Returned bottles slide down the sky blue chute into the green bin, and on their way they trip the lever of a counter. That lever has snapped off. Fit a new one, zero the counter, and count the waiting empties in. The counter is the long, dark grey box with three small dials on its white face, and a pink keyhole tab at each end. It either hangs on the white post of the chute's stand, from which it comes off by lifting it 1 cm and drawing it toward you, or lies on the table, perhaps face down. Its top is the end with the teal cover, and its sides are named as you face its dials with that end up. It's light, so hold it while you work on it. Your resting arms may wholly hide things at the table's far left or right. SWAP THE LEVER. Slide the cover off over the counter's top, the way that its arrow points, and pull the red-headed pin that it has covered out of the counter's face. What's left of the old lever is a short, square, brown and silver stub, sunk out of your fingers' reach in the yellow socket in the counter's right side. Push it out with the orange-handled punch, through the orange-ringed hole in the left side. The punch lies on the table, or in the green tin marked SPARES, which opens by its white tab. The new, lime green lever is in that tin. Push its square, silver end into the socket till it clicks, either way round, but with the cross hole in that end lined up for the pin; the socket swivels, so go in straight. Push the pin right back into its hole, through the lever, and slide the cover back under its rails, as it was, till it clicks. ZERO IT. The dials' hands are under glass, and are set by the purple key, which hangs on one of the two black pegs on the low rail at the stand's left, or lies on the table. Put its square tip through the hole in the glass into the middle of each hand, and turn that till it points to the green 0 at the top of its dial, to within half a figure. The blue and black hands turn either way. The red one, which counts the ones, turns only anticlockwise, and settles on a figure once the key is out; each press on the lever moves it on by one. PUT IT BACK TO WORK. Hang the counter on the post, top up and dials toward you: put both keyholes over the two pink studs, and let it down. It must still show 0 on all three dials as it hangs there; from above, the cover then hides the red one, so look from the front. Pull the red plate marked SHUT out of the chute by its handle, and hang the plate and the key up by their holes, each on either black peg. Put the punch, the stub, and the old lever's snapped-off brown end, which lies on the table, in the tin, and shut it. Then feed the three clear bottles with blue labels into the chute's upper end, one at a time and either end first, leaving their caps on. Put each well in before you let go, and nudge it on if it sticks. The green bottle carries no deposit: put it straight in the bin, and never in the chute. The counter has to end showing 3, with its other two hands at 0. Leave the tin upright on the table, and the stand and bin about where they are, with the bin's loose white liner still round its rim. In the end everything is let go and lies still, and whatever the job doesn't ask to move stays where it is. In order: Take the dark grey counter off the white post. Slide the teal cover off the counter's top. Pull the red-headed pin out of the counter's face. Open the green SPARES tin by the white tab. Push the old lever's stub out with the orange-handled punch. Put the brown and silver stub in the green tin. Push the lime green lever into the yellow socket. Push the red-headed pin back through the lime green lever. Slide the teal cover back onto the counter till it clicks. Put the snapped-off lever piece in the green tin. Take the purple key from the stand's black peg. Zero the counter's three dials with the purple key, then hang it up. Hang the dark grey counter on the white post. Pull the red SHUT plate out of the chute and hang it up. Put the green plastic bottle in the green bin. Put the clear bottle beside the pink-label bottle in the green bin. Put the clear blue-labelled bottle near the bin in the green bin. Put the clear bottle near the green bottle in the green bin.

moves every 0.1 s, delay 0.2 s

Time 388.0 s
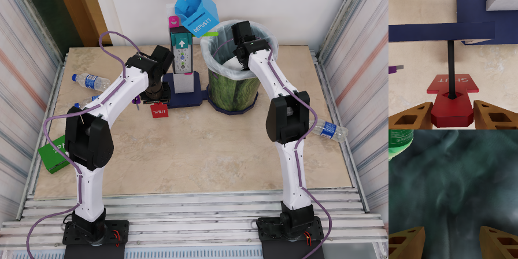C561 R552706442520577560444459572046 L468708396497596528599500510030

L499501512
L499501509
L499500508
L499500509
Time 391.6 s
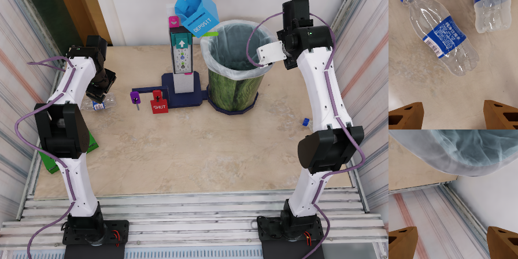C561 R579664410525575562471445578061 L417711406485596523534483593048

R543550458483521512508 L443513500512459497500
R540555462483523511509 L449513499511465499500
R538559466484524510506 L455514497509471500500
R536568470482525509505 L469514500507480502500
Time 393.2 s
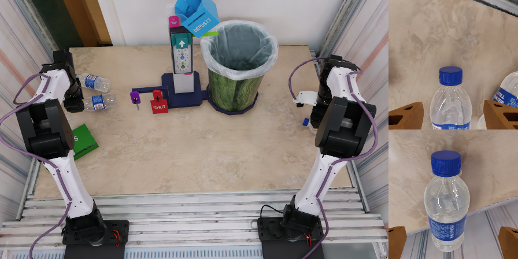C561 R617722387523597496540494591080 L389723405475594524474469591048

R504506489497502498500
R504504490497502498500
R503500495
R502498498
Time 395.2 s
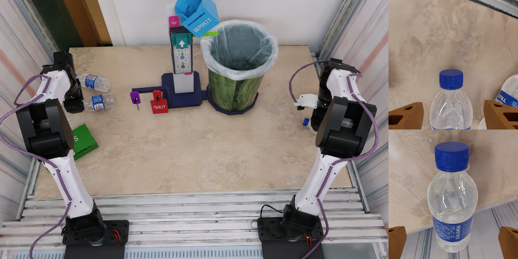C561 R618724384525597493542495590080 L388724405475594524474469592048

L496519510502506497500
L497518509502505497500
L499513508502504498500
L499512508502503498500
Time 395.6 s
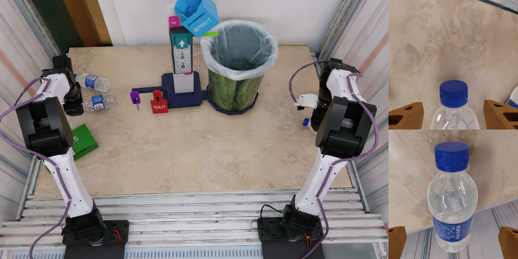C561 R618724384525597493542495590080 L387730405477594524476470592048

L498512507502503498500
L498513507502503498500
L498511506501503498500
L499511506501502498500
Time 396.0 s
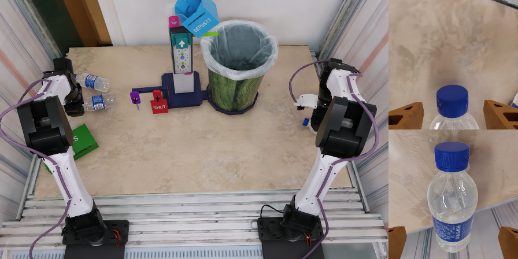C561 R618724384525597493542495590080 L386733407477594525477470592048

L499510506502502498500
L498511507502502499500
L499509506502502498500
L499507505501502498500
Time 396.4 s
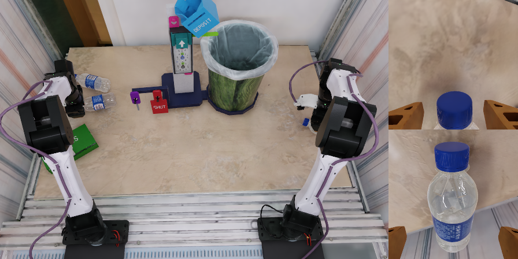C561 R618724384525597493542495590080 L386735407478594525477470593048

L499505504
L499504504501502498494
L499504504501502498494
L499504504501502499488
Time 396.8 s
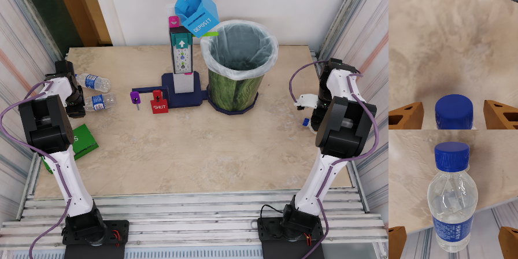C561 R618724384525597493542495590080 L386736407478594525477470592047

L499503504501502499488
L500500504501502499488
L500498503501501500488
L500498503501500500488
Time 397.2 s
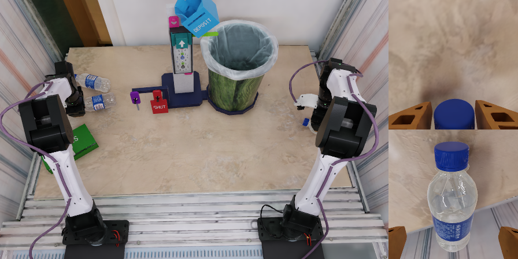C561 R618723384525597493542495590080 L386738408479594525478470593032

L500498502501500500488
L500498502501500500494
L500498502501500500494
L500498502501500500494
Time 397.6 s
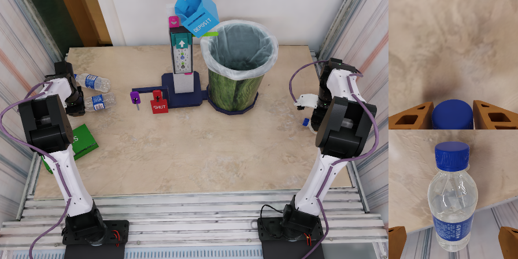C561 R618723384525597493542495590080 L386738408480594526478470593029

L499498501501500500504
L499498501
L499498501
hold
hold
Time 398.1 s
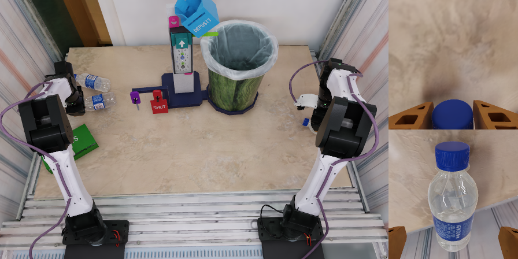C561 R618723384525597493542495590080 L386738408480594527478469593029

R500506500 L501487496498500500500
R501512500500500499500 L502476491496500499500
R502518500 L504456495499502501500
R504520503501500497500 L505440497502504502500
R506520507502500497500 L512421495506511505500
R508522509502501496500 L519403494510517507500
R509524509502501496500 L525394494514520509500
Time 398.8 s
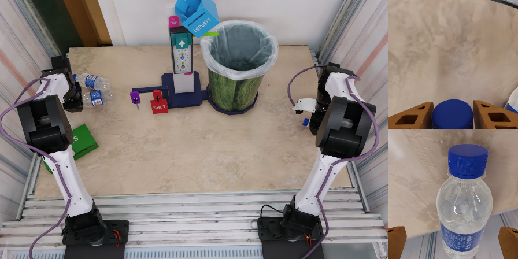C561 R617727382524596490542498591080 L385731409479594528480468593029

R510527507501500497500 L530395496516522511500
R510530505 L534402500518522511500
R510531504 L534407503519522512500
R508528504 L532407508523520512500
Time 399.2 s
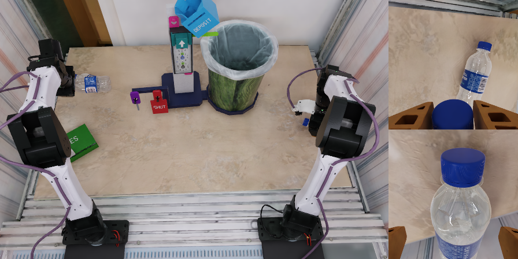C561 R618730382525596493543495590080 L389702409477586545499454589029

R506524504 L531402513527519513500
R505520505 L532396519531518514500
R505519504 L533390522535517514500
R504516502 L536387521537517515500
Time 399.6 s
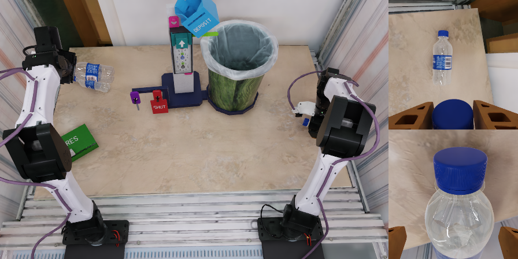C561 R619733383526596494543494590080 L397681412478575563521441578029

R503509501 L538385518538517515500
R502502501500500499495 L540383516539516515500
R501500500500500499495 L542380513541516514500
R500500500500500500490 L546379509542516514500
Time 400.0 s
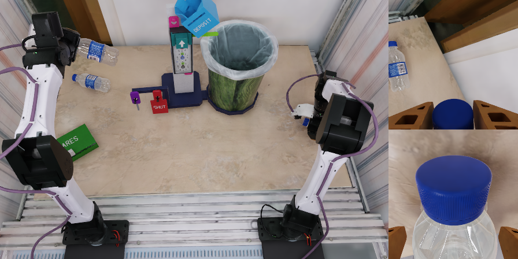C561 R620737383527596492543495590079 L406658419482553583540427555029

R500500499499500500490 L548377504543515514500
R499500499499500500490 L553377498544515514500
R499500499499500500490 L556379495544515513500
R499500499500500500490 L561389491543515513500
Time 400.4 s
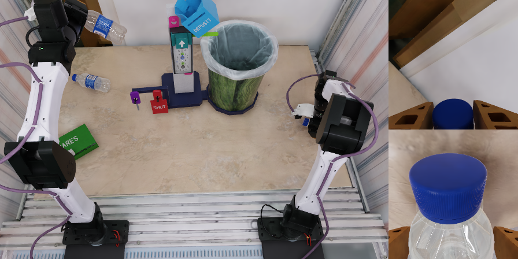C561 R621737384528596493543495590067 L418634426491524597556421525030

R499501499500500501490 L565398489542514512500
R499501499500500501490 L570416490539514511500
R499500499500500501490 L573430491536514510500
R499500499500500501490 L569445490530513509500
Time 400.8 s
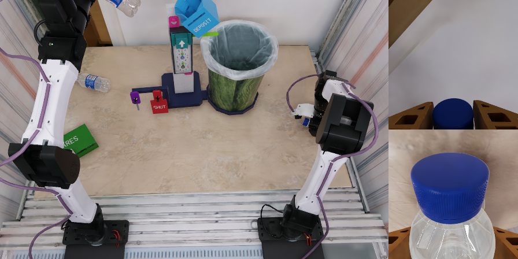C561 R621737384528596493543494590057 L436606426505487599567426487030

R499500499500500501495 L564454487527512507500
R499500499500500500495 L553461483524509505500
R499501499500500500495 L545466481522508503500
R499500499500500500505 L535479482518506502500
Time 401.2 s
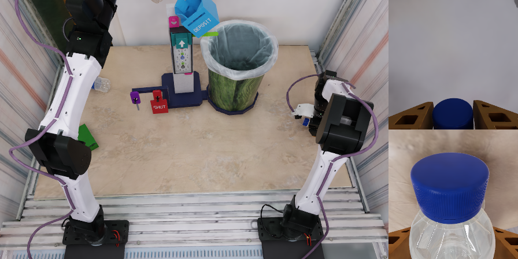C561 R621737384528596493543494590055 L457597428520467592570438463030

L528490484514504501500
L521502488509503500500
L519514493504502501500
L512506492504501500500
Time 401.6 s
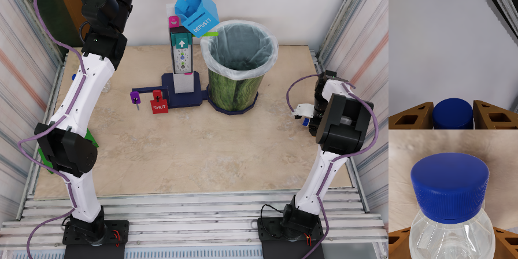C561 R621737384528596493543494590056 L467595426526457587569446453030

L506494489505501499500
L503484486507500497500
L502484486506500497500
L502486487505500498500
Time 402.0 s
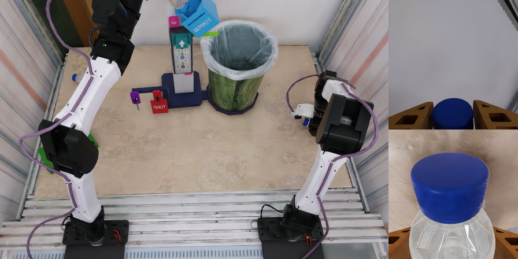C561 R621737384528596493543494590056 L471601428528459587570447453030

L503487487505501498500
L502489488504501498500
L500489490503500498500
L497489491503500499500
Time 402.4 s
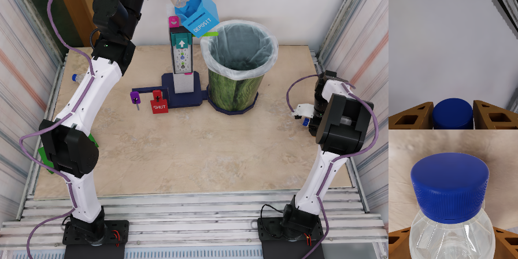C561 R621737384528596493543494590056 L472600427528457586569447451030

L496488491503499499500
L496490493
L497494496
hold
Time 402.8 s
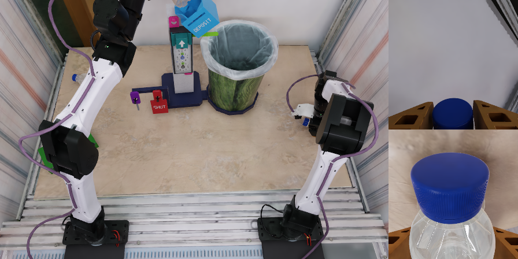C561 R621737384528596493543494590056 L472598425528455585569448449030

L500504503
L501505504
L501505504
L501505504
L501505504
L501505503
L501504503
L501505503
L501505503
L504509503498499501500
L506513502498498502500
L510517502498497502500
L512516500500497502500
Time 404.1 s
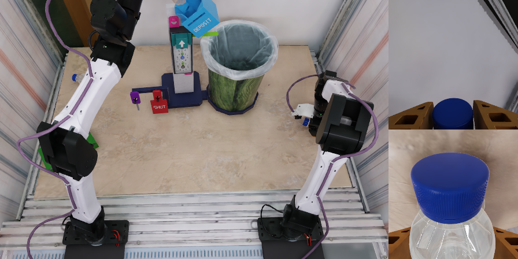C561 R621737384528596493543494590056 L472597424527454584569448449030

L511510498
L510507497503499500500
L509505497504499499500
L510507497504499498500
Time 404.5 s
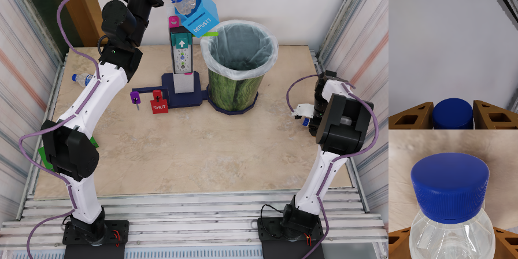C561 R621737384528596493543494590056 L476605425527458587572449453030

L512509498504499498500
L512510500504500499500
L512511501503500499500
L513515503
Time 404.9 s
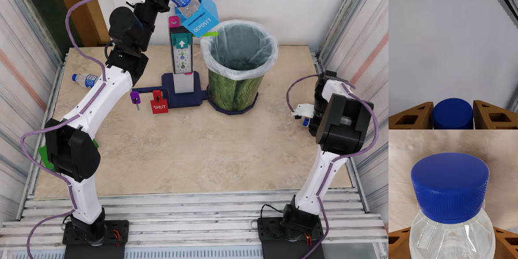C561 R621737384528596493543494590056 L479608424527457586572449453030

L511515505
L512517506
L511518508
L510519508
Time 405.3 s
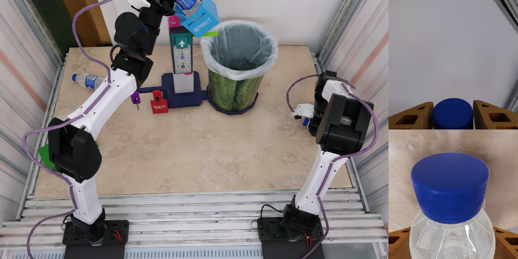C561 R621737384528596493543494590056 L482609423527456586572450452030

L509517508
L509516507
L510515506
L511517506
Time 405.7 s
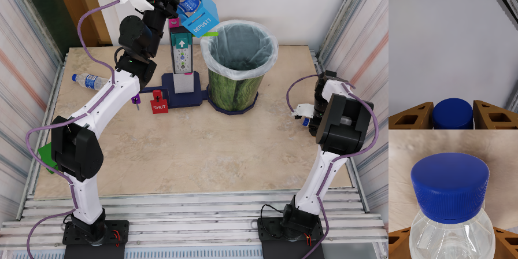C561 R621737384528596493543494590056 L484612424526456586572450452030

L512519507
L510518508
L507515507
L505512506
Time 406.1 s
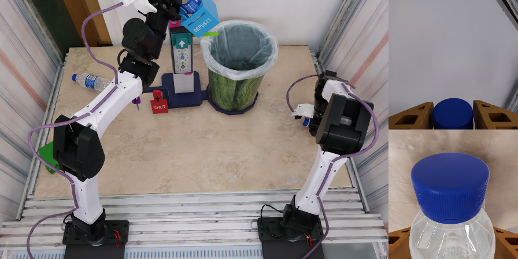C561 R621737384528596493543494590056 L486613424526455585572450452030

L504510506
L505510506
L505510506
L505510505
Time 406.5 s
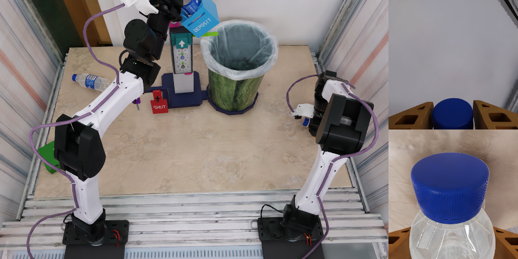C561 R621737384528596493543494590056 L486614424526455586572450452030

L503507503
L502502500
hold
hold
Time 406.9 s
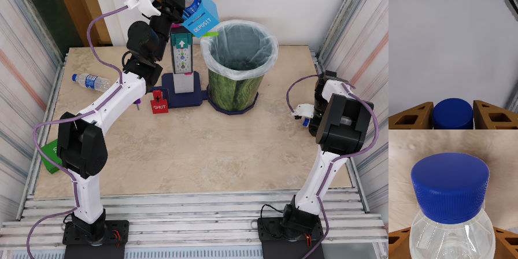C561 R621737383528596493543494590056 L487617426526456586572450452030

hold
hold
hold
R498487496498500501500 L500500500500500500516
R497475492496500502500 L500500501500500500516
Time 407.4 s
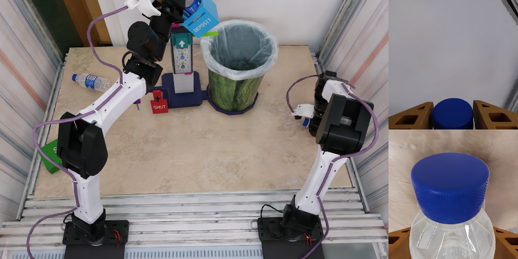C561 R621737383528596493543495590056 L487616425526455585572450452030

R494465493497503502500 L499500501500500500511
R495456503502506502500
R484457508508514505500
R472462506510522508500
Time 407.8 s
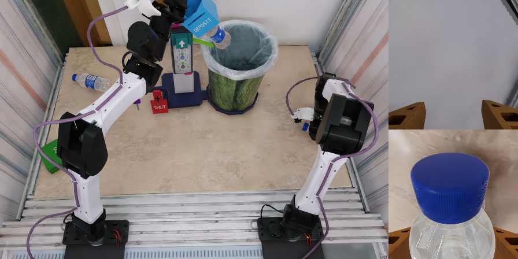C561 R619735377524595482543506590056 L487616425526455585572450451044

R453468498509528513500 L495503488502500499500
R439471495507532517500 L491505474503500498500
R430471493507535519500 L494511462504501504500
R425471489505537520500 L495498449509503508500
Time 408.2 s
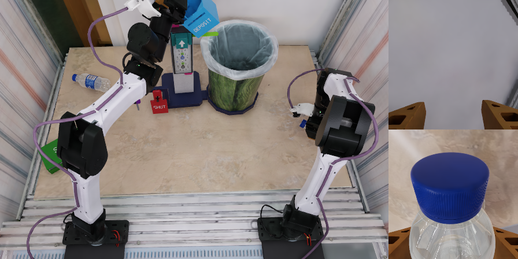C561 R611728374513597478559510580056 L487620425526456586572450452044

R422470484502538521500 L506488444515508516508
R421469484500539522500 L516486444519512523508
R421467484498539523500 L522489445523514528511
R422466485496539523500 L525494443526515531507
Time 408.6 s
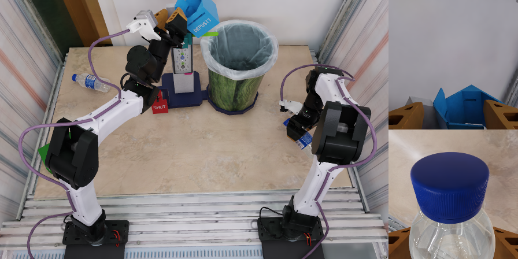C561 R589722367490597476578523558056 L487631416533460586577458451050

R423465487495539523500 L525499441528516532509
R424465489493539523500 L524502439530517531506
R426464495493539523500 L522504438532517530509
R428464501493539524500 L519506438533517529506
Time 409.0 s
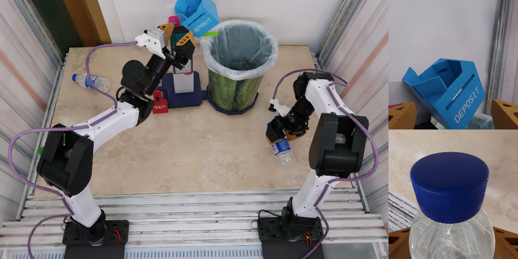C561 R568715358464590476587541526056 L494638405556461574577491437062

R430463510493538525500 L517510438535517528510
R432463519494537525500 L514513439536517526507
R433460527493535526500 L511517439537517525510
R433457531492533527500 L509521440537518524506
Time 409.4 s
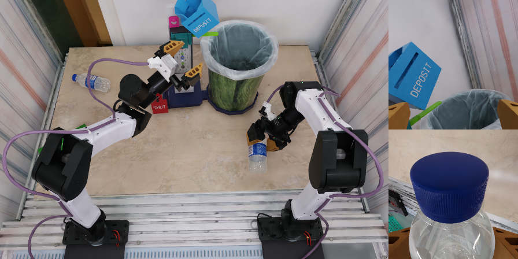C561 R548708351443579480582556489056 L501648391577467554563529428074

R440458533494527525500 L506525440538519522507
R447460533497522522500 L503528441539520520500
R460464528501515519500 L498533441540521518500
R468467522504509517500 L495538443539522516500
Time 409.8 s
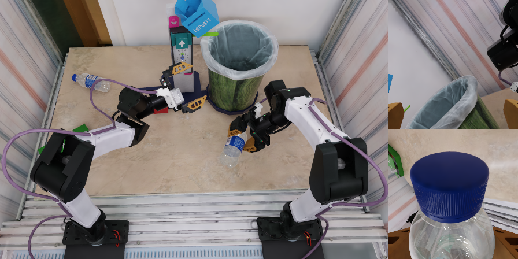C561 R531702353427567488565563457056 L505661377592476530538563432084

R478470519507505514500 L491543445537522514500
R484473517509502511500 L489548447535522512500
R487475516511500510500 L488547456528519510500
R489476515512499509500 L487544465522516507500
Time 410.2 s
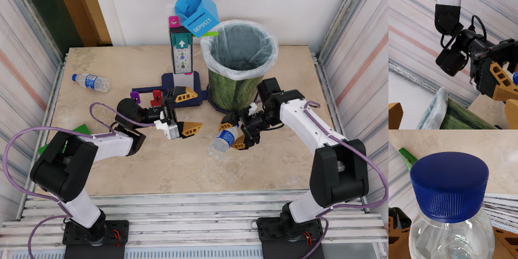C561 R525700355421561491555563445056 L505673360599486504514587453085

R489476515512499509500 L490532474514513505500
R489476514512499509500 L493525479508510504500
R490478514512499508500 L501514484504507503500
R493482512511499506500 L508509487502505502500
